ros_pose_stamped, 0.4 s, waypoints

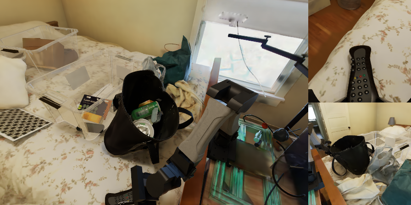R 239 367 48, 64 36 -68, 59 -79 14, 54. Camera 132 553 677, 31 -71 -63, -90 -44 6
pose: {position: {x: 0.2391, y: 0.3669, z: 0.0476}, orientation: {x: -0.859, y: -0.315, z: -0.397, w: 0.066}}
gripper: {position: 0.0539}

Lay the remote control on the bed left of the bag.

pose: {position: {x: 0.2363, y: 0.3712, z: 0.0241}, orientation: {x: -0.863, y: -0.316, z: -0.389, w: 0.070}}
gripper: {position: 0.0132}
